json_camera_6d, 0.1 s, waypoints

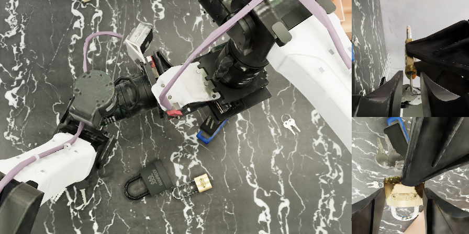R 87 -42 631, -24 38 89, -51 -83 22, 47. L 56 -40 638, 93 -35 11, 2 -27 -96, 20. Camera 750, 1 -24 -97
{"right": {"position": [0.087, -0.042, 0.631], "rotation": [-0.829, 0.397, -0.394, -0.505, -0.834, 0.222], "gripper": 0.047}, "left": {"position": [0.056, -0.040, 0.638], "rotation": [-0.363, -0.900, 0.241, 0.016, -0.265, -0.964], "gripper": 0.020}}

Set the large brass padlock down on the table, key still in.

{"right": {"position": [0.097, -0.046, 0.632], "rotation": [-0.828, 0.405, -0.389, -0.510, -0.832, 0.218], "gripper": 0.000}, "left": {"position": [0.046, -0.037, 0.637], "rotation": [-0.356, -0.903, 0.239, 0.015, -0.261, -0.965], "gripper": 0.020}}
